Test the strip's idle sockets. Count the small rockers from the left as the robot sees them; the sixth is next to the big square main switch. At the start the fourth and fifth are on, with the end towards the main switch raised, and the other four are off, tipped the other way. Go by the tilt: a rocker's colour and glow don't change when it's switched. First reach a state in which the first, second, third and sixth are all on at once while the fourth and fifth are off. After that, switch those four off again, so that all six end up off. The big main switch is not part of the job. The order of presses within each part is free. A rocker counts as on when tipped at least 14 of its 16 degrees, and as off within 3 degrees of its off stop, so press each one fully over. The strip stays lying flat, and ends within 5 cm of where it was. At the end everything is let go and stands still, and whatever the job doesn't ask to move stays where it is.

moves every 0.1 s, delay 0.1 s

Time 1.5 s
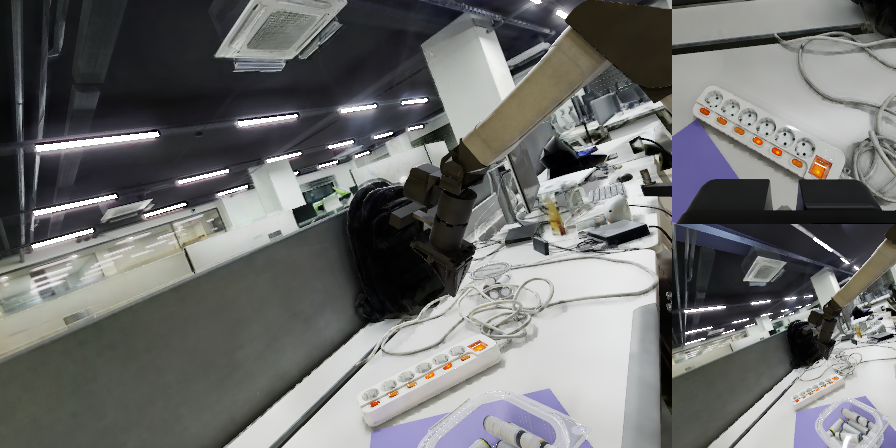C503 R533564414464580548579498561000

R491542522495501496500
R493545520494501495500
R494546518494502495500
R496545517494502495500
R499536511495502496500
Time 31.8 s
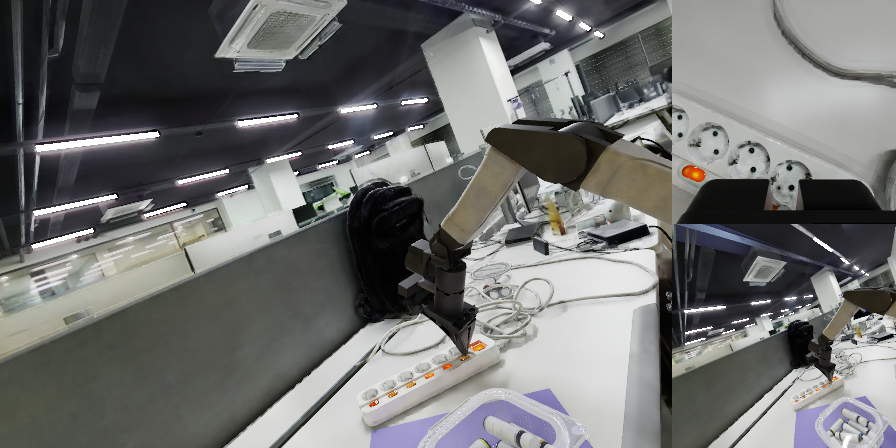C503 R531600427477590537583498556000

R509530486493500495500
R506515491497500498500
R502498496500500500500
R499482500503500502500
R485479497504497503500
R471476494505494504500
R470475494506494504500
R458476492506492505500
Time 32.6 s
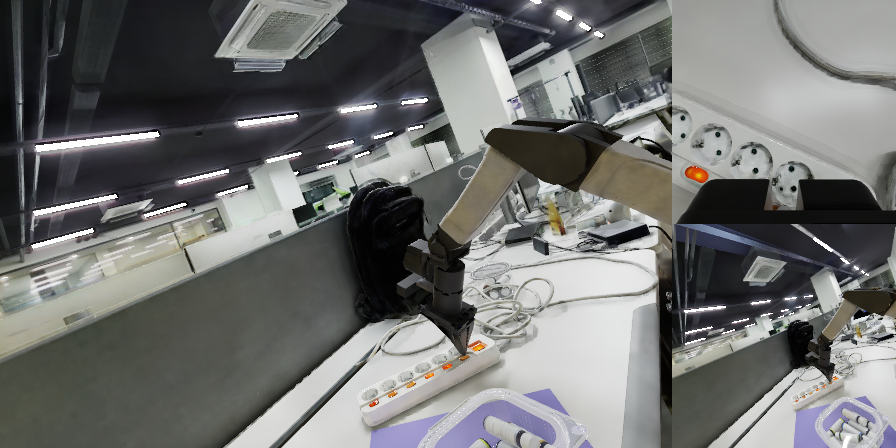C503 R527598427475589538582498558000

R454480489506491504500
R463483492504493503500
R465493490503493502500
R469503489501494501500
R471509488500494500500
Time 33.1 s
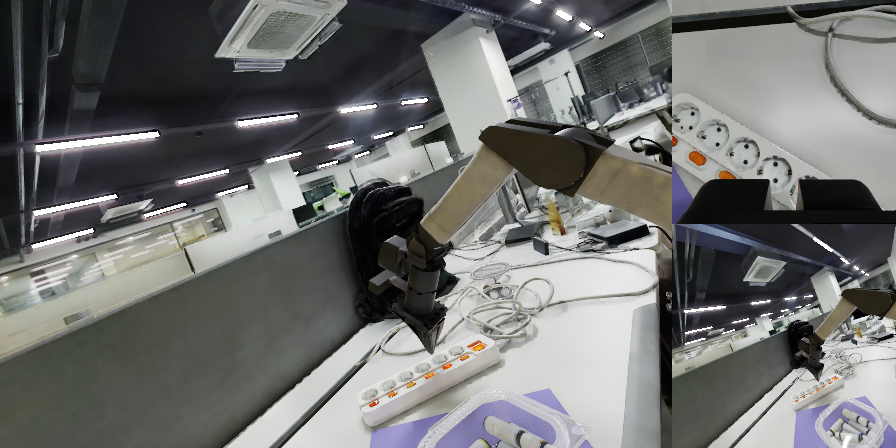C503 R512592426467585542576498565000

R479508489500495500500
R480505490500496500500
R481502492500496500500
R481503492501496501500
R483505489500496500500
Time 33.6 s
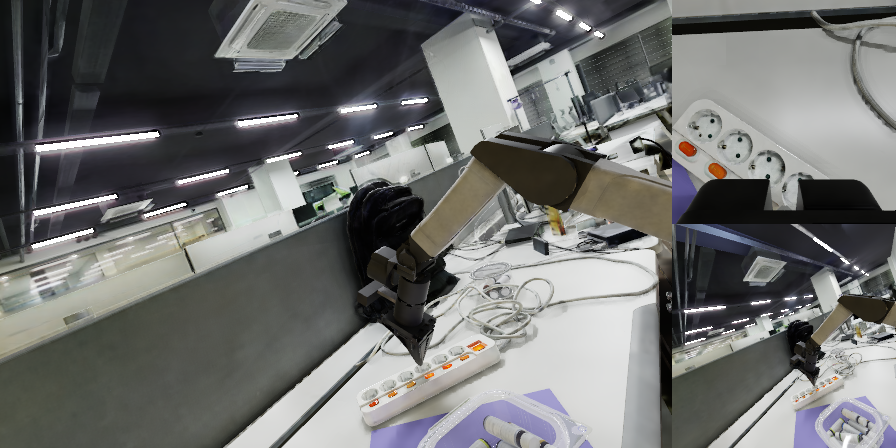C503 R505594425465584541573498568000

R485506489500497500500
R486505491499497499500
R487504492
R487503492500497500500
R488503491
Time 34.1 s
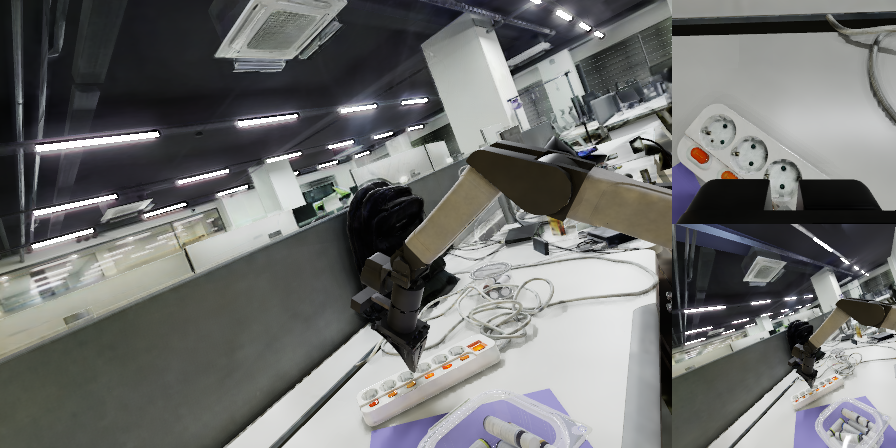C503 R502596424463584540572498570000

R491503491
R492502492
R494501493
R494501494
R494501493
R494501493
R495501494
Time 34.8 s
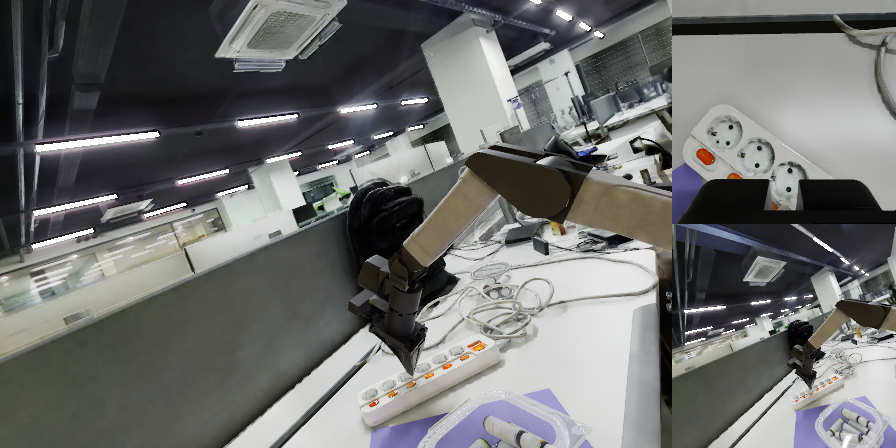C503 R500596423463584540571498570000

R497501496
hold
hold
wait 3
R502506500499500499500
R504513498498500498500
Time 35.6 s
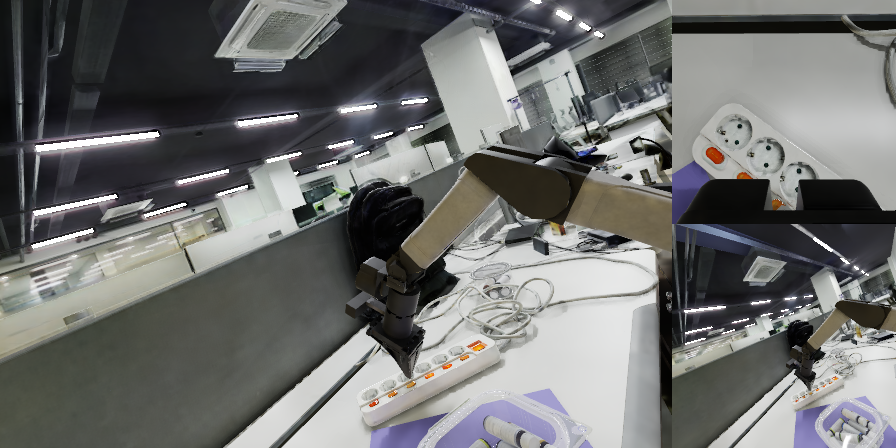C503 R499597421463584539570498571000

R506523495496500496500
R509530493495500495500
R512537490494500494500
R515547486492500492500
R516551485492500492500
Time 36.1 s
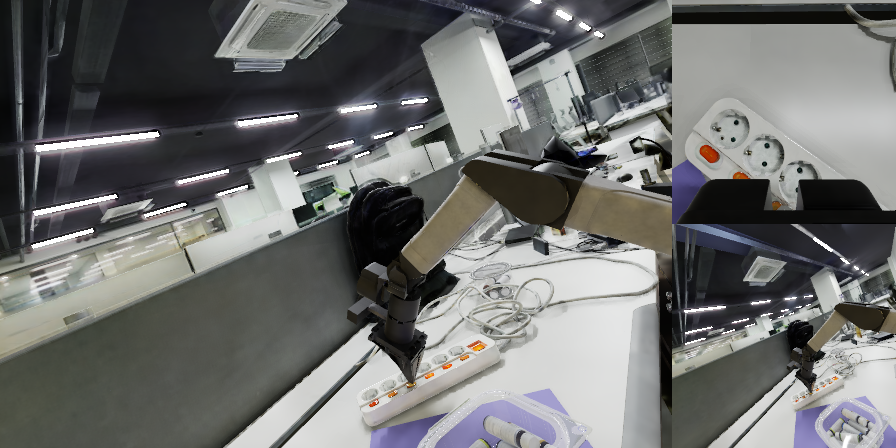C503 R499600421464585538570498571000

R517554484491500491500
R512534489494500495500
R507513495498500498500
R503497498500500500500
R500481502502500503500
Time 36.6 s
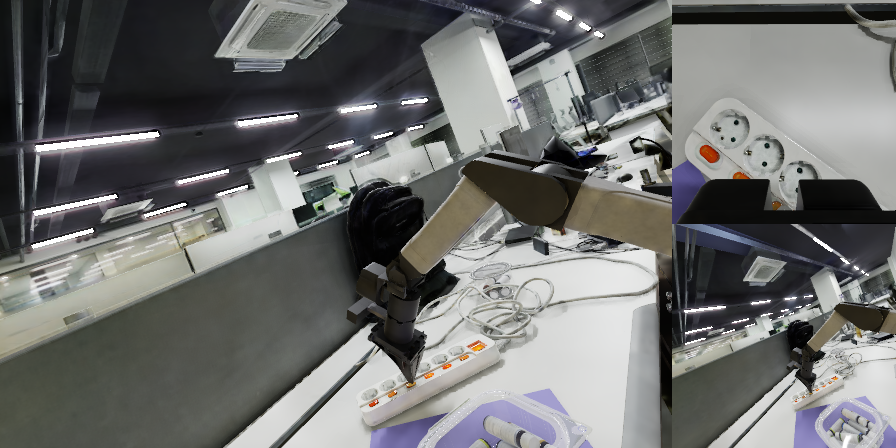C503 R499600421464585538570498571000

R491478500503499504500
R485475498504498505500
R481473497505497505500
R478477497505497505500
R479481498504497505500
R483487500503498504500
R488494500502498502500
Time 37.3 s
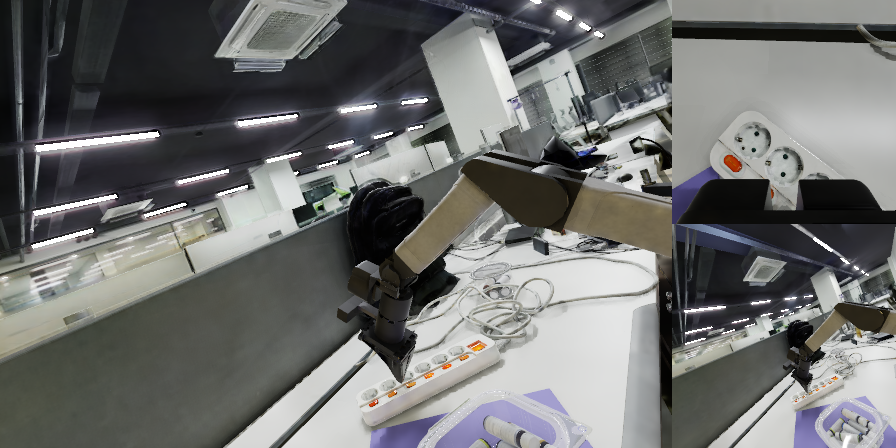C503 R493596420460583539568498574000

R490500499
R491506497
R492508495
R494506495500499500500
R496502497
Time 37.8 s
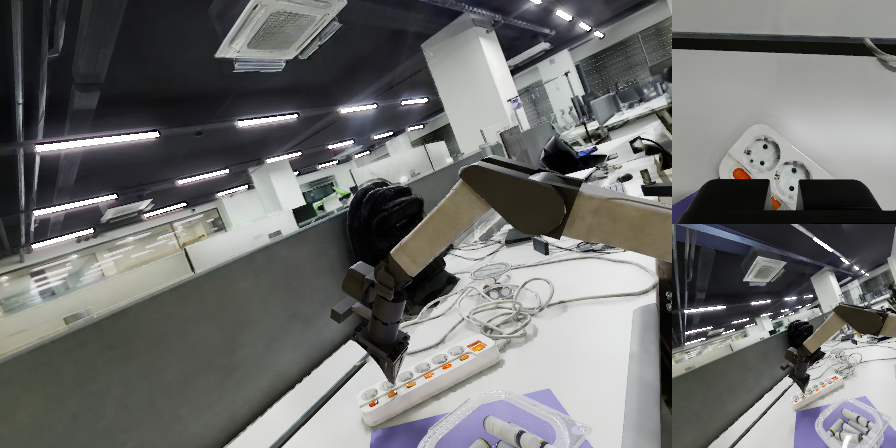C503 R490596420458582539566498575000

R497500498
R498500499
R498500499
R498500499
R498500499
R499500499
hold
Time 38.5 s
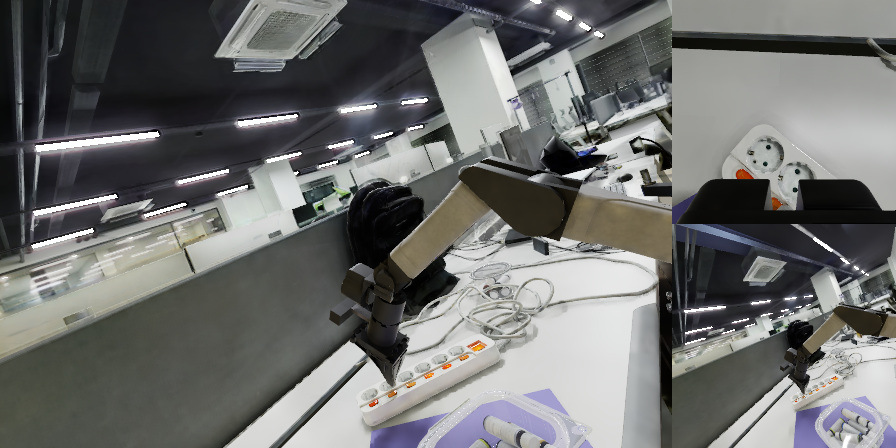C503 R489596420458581540566498575000

hold
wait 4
R502508498499500499500
R503514497498500498500
R506524494496500496500
R509534492495500494500
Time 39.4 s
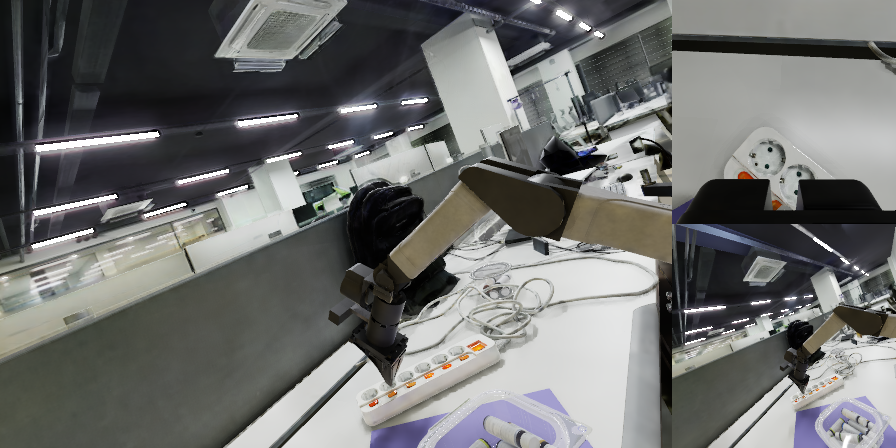C503 R488597420457581540566498575000

R512541489494500493500
R515545487493500492500
R515547486492500492500
R516550485492500491500
R511532490494500494500
R505514494497500497500
R501497498499500500500
R498481501502500502500
R489478499503498504500
R483475498503497505500
R478473497504497505500
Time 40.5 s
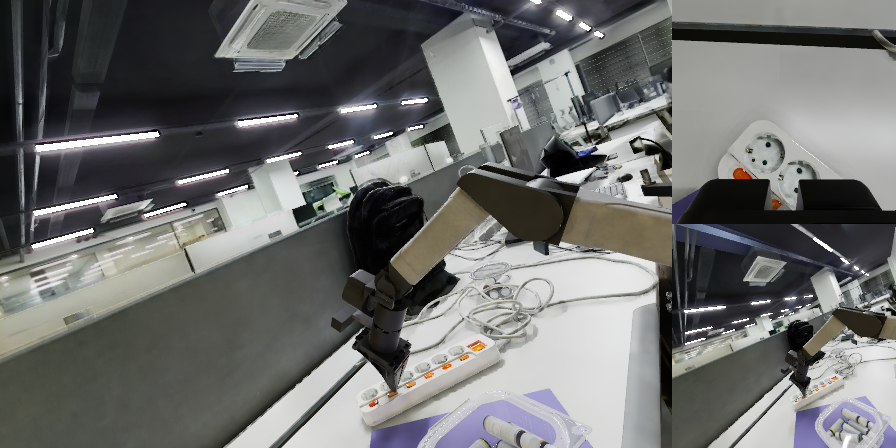C503 R489599419459582539566497575000

R476476497504496506500
R479484498503497505500
R486494500501498503500
R488497502
R490501502
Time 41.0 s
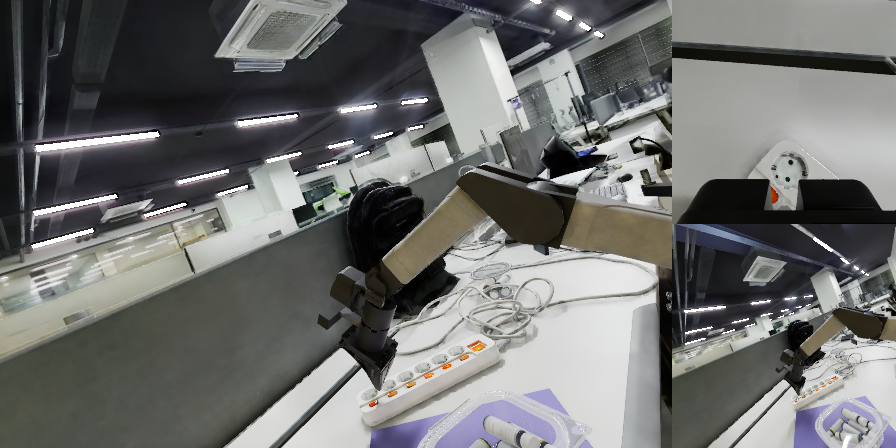C503 R481594418454578541564497577000

R491504499500498501500
R490505498
R491503498
R493500499
R496498500
